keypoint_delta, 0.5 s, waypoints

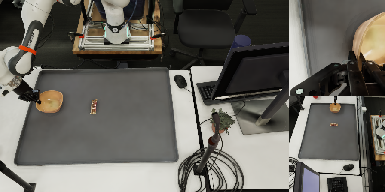R -578 1113 762, 35 94 -1, 94 -35 1, 4. Camera 1160, 0 81 58, 100 0 0

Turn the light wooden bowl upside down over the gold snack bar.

R606429500374497503368522503
